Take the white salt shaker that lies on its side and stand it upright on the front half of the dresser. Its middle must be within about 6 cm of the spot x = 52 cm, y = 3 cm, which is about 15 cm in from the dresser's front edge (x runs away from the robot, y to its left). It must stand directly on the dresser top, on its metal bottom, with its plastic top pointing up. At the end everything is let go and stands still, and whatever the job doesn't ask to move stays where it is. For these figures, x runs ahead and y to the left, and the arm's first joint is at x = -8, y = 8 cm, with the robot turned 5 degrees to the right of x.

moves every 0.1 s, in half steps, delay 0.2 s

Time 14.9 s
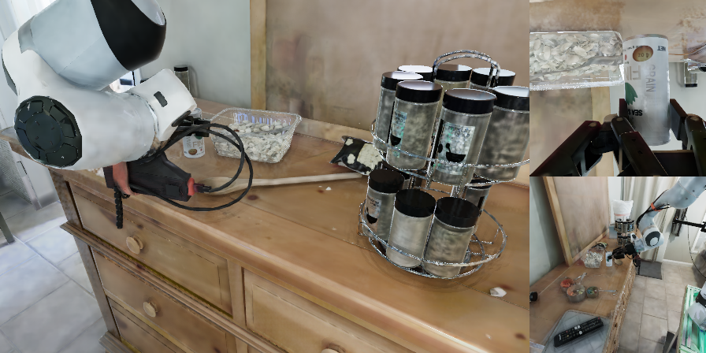C529 R462560416520534592403495523040e379448328

R498528484
R500528483
R502530482
R504532481
R504528481
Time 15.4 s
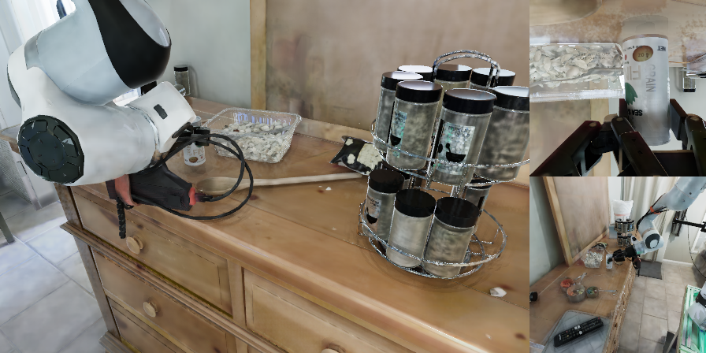C529 R461564416520533592403497522040e382449329

R504522481
R502516482
R502512482
R502510482
R500508483
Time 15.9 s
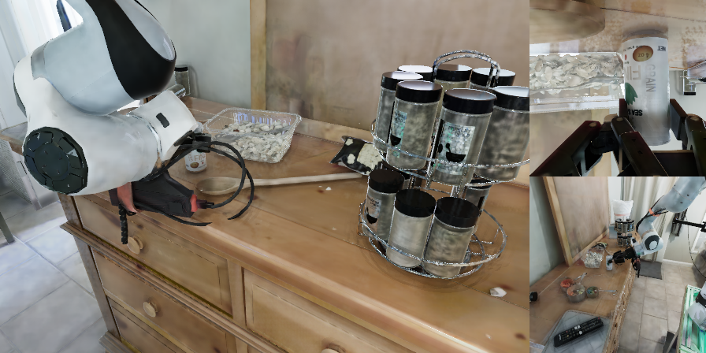C529 R462567415520533592403497522040e384450329

R497508486
R495506491
R492504495
R492504495
R492504495
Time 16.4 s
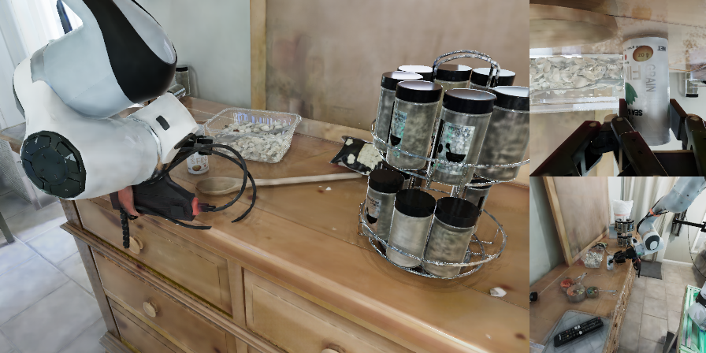C529 R463567414521534592403498523040e384450329

R492504495
R492504495
R492504497
R492504497
R495504498
R495504498
R497504499
R497504499
R498504501
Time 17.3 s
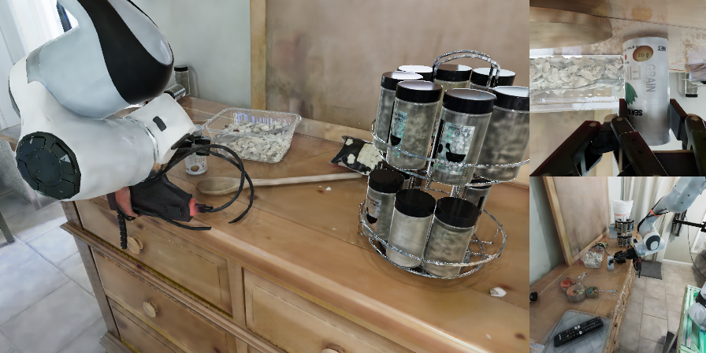C529 R462567413521534592403498523040e384450329

R498504501
R498504501498500501525
R498504501498500501525
R498504501498500501525
R501500504500500500519
R507490508502500499509
R510488509
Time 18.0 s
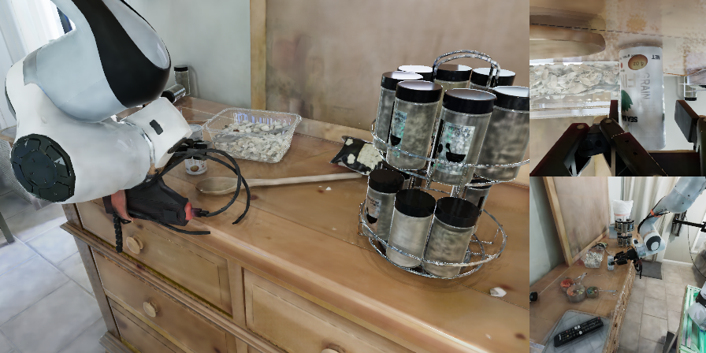C529 R461569412521535591403498524061e384450329

R510488509
R510490509
R507492508
R504496505
hold
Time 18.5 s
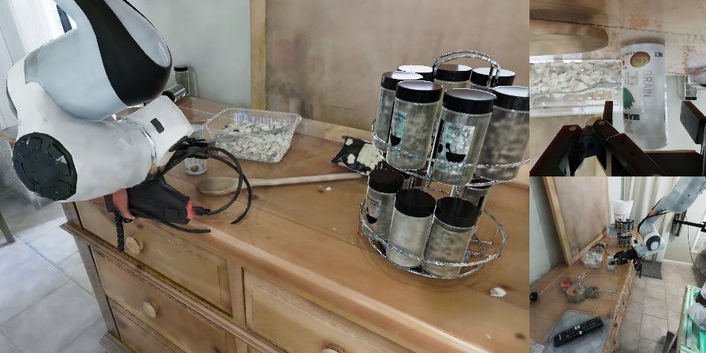C529 R461568413521535591403498523066e384450329

hold
R496480491
R494462479
R489432455501500502522
R480412431500500500522
R474404409500500500520
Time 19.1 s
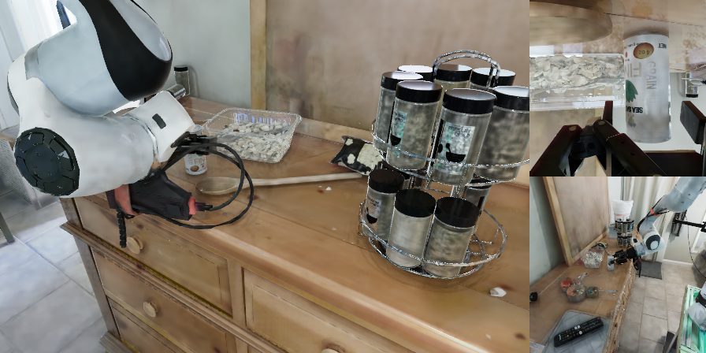C529 R462566413521534592403498523067e382449328

R466406400500502500510
R464430422
R466458449
R469480473
R473496487504496505500
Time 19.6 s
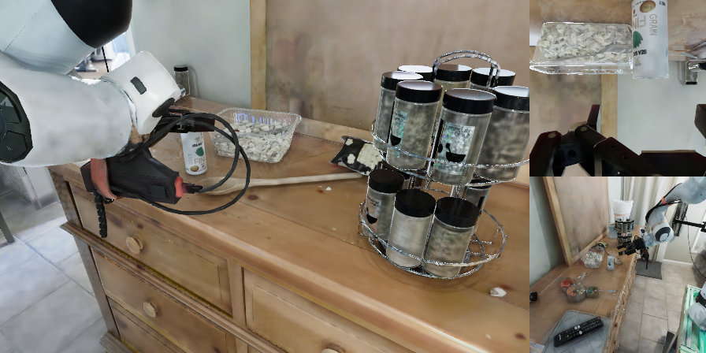C529 R462552401523535591403500525087e368444323

R481500490504496505500
R486500490503496503500
R491498488
R496496491
R498496494
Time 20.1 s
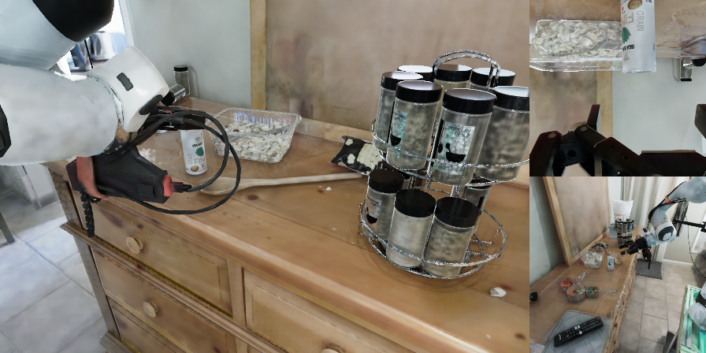C529 R459551400522535591403499523087e364443322

R499496498
R498496501
hold
hold
hold
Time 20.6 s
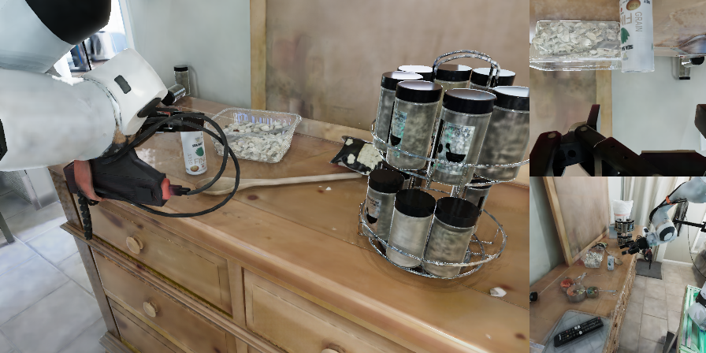C529 R459550399521534592403498523087e364443321

hold
hold
hold
hold
hold
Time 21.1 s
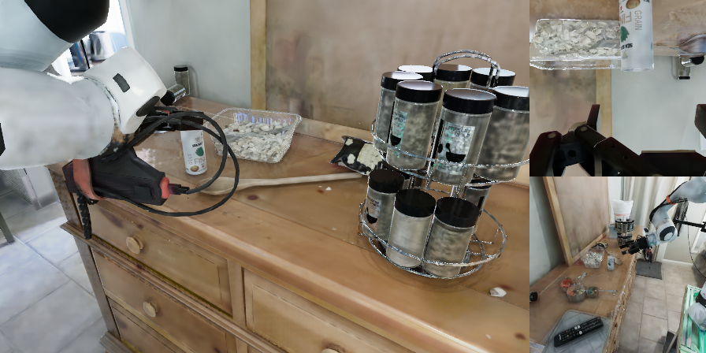C529 R458550398521534592403498523087e364443321

hold
hold
hold
hold
hold
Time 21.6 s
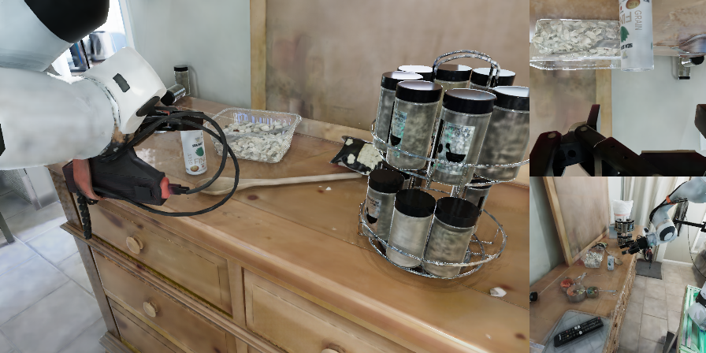C529 R458550398521534592403498523087e364443321

hold
hold
hold
hold
hold
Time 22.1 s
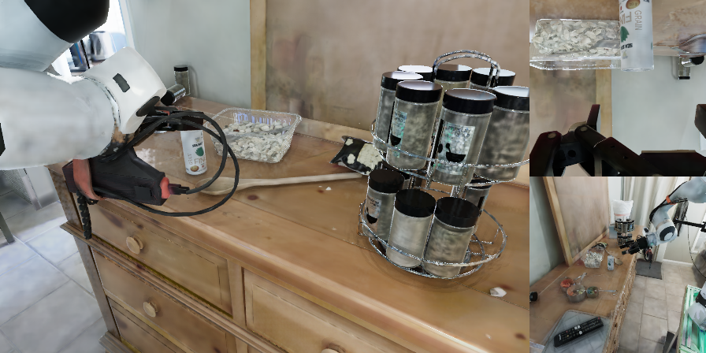C529 R458550398521534592403498523087e364443321

done
